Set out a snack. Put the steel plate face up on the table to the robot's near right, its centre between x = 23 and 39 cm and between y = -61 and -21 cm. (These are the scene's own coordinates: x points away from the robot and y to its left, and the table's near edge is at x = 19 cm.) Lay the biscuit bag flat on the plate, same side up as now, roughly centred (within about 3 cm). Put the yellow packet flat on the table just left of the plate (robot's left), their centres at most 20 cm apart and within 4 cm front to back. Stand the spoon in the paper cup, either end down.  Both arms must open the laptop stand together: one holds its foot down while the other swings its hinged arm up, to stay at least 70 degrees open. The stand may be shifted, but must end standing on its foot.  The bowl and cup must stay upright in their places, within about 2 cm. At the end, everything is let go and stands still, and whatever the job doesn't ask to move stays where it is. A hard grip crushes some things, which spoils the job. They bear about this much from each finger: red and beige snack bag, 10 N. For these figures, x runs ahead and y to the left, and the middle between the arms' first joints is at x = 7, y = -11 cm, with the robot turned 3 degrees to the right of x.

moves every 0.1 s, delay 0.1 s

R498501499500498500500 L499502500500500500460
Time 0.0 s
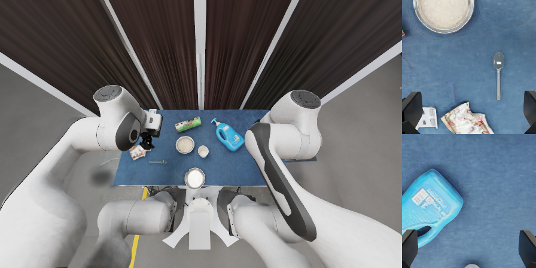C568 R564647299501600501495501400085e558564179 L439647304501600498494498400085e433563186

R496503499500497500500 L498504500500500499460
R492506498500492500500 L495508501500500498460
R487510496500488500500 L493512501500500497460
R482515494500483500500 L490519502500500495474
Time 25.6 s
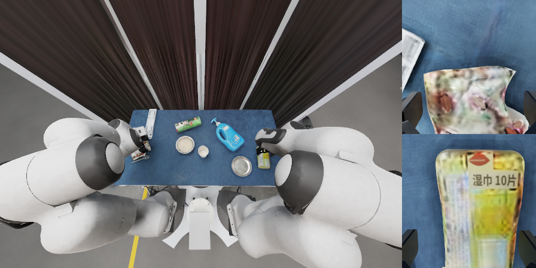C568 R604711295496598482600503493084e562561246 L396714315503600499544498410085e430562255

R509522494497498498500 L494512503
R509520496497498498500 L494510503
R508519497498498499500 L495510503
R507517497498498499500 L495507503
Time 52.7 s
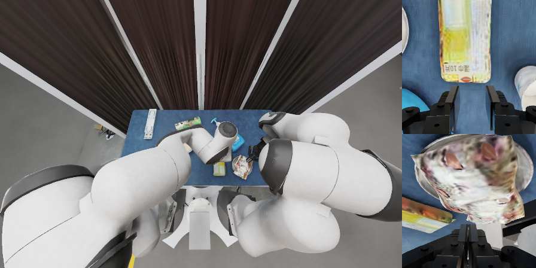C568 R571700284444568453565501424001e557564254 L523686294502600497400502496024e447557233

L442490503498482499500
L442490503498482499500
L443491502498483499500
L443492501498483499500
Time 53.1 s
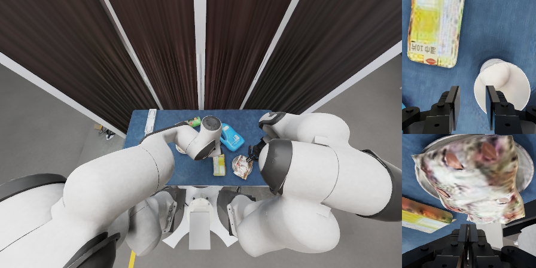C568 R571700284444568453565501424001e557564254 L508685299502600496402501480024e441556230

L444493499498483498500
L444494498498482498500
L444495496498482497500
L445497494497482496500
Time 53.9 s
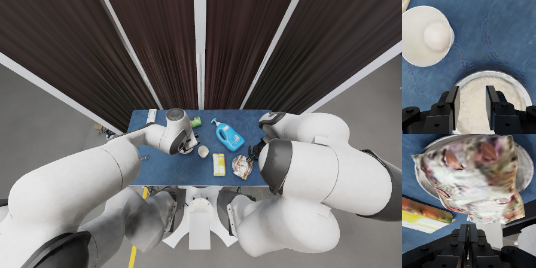C568 R571700284444568453565501424001e557565254 L479685306508599492414503449024e430555224

L450500490498483494500
L450500490498484493500
L451500490498485493500
L452500490498485493500
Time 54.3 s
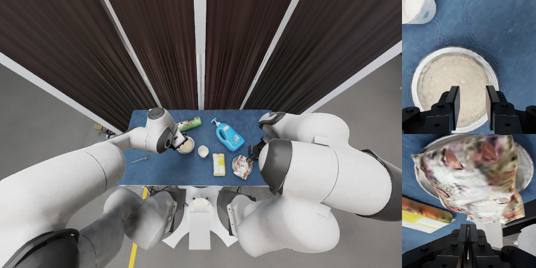C568 R571700284444568453565501424001e557565254 L463686308513599492425504434024e426556221

L454501490498485493500
L455501489498485493500
L457502489498485492500
L458503486498485492500
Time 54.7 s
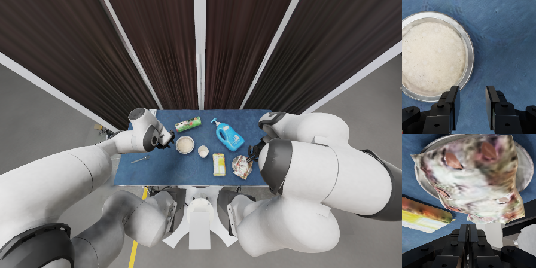C568 R571700284444568453565501424001e557565254 L448687309518598492437506422024e423556219

L458504485498485492500
L459506482498485492500
L460508480498485491500
L462510478498485491500
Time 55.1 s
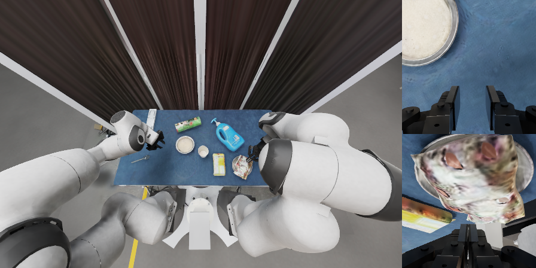C568 R571700284444568453565501424001e557565254 L433689308525597494451507413024e421556218

L462511476498485491500
L463513475497484491500
L463514475497484491500
L462516476497485491500
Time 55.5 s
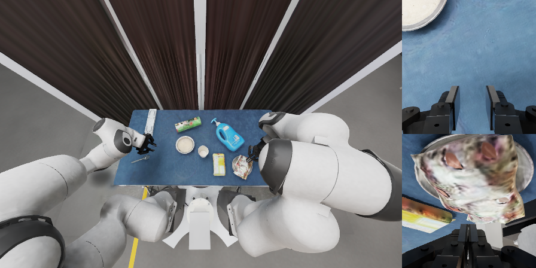C568 R571700284444568453565501424001e557565254 L420691304534594498468509406024e419557216

L461517477497485491500
L460517478496485492500
L459516479496485492500
L458516481495486492500
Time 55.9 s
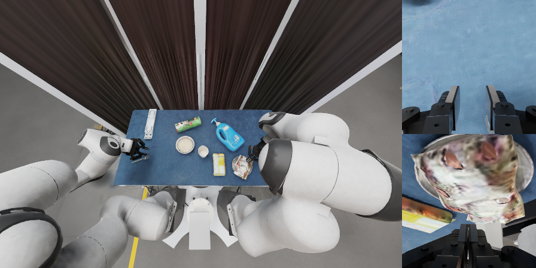C568 R571700284444568453565501424001e557565254 L408695299542591504486511402024e418557218

L458516481495486492500
L457517481495486493500
L457517480495486493500
L457518480494486493500
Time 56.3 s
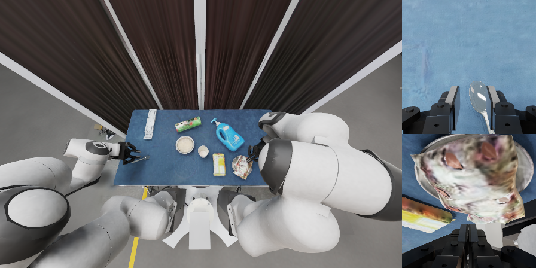C568 R571700284444568453565501424001e557565254 L394698295548587511505510401024e418557227

L460518480494487493500
L469516483494491495500
L474515484494493496500
L480513486496494495500
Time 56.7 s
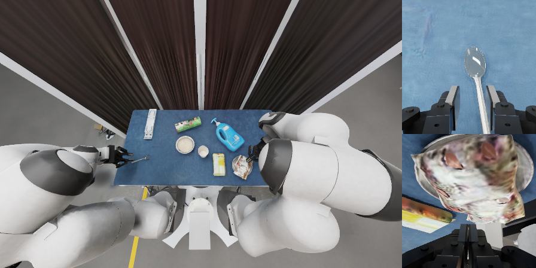C568 R571700284444568453565501424001e557565254 L382701292551585515519506402024e420559242

L484510488497494495500
L489509489498496495500
L492508490498496495500
L494507492499497496500
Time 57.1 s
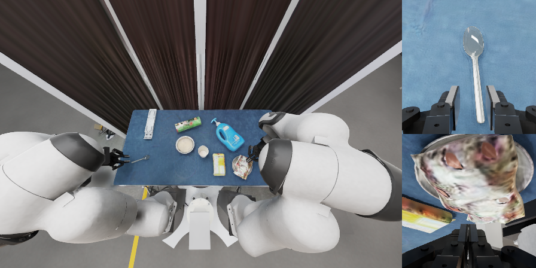C568 R571700284444568453565501424001e557565254 L376703289552584516525503403024e421562252

L495507493499497496500
L496507493499497496500
L498506493499497496500
L498507493499497496500
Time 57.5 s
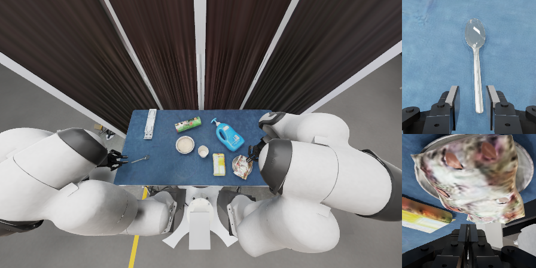C568 R571700284444568453565501424001e557565254 L373704289552583518529502404024e420564255

L497507493499497496500
L499506494500498496500
L501505494500499497500
L503505495500500497500
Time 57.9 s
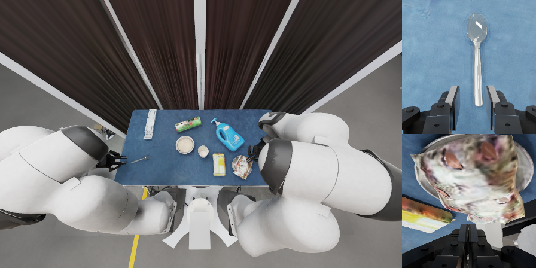C568 R571700284444568453565501424001e557565254 L371705288553583519532501405024e419565258

L505504496
L505504496500500497500
L505504496
L504504496
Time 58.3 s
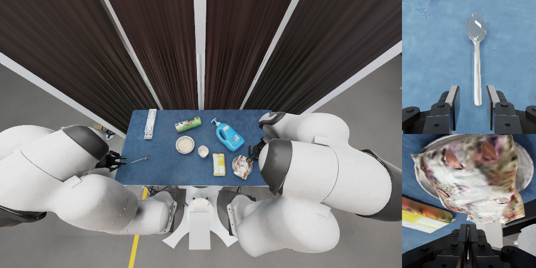C568 R571700284444568453565501424001e557565254 L371705288553582519532501405024e418566258

L503503497
L501502498
hold
hold
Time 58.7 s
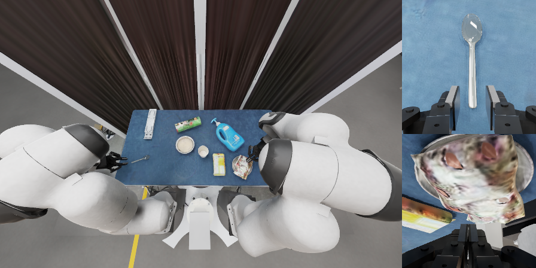C568 R571700284444568453565501424001e557565254 L372706286555582518532500405024e418566260

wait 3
L503502501
L505506502
L509513503
L513521503
L515526501
